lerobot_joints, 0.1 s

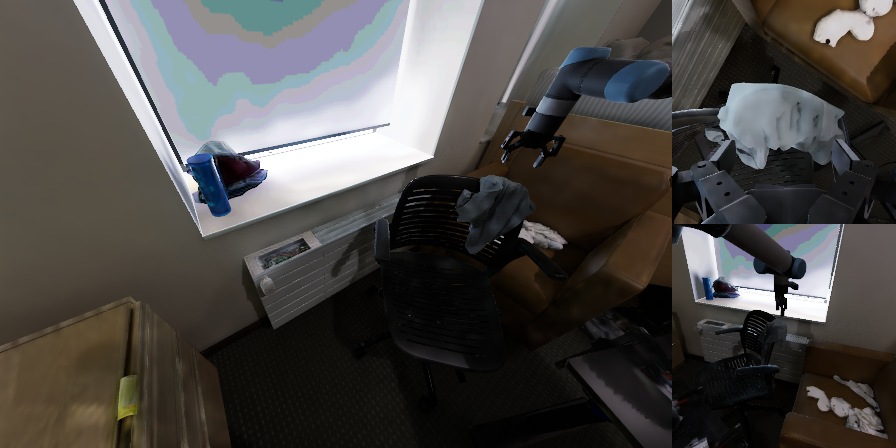R joints -181 -60 83 -114 -90 33, 675 121 184, 0 0 -100, -55 -83 0, 85. Camera 123 873 487, 74 -15 -66, -19 -98 2
{"j1.pos": -181.0, "j2.pos": -59.5, "j3.pos": 83.4, "j4.pos": -113.9, "j5.pos": -90.2, "j6.pos": 32.7, "grip.pos": 100}

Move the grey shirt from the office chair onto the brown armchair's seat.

{"j1.pos": -178.6, "j2.pos": -53.3, "j3.pos": 79.6, "j4.pos": -115.9, "j5.pos": -90.1, "j6.pos": 34.5, "grip.pos": 100}
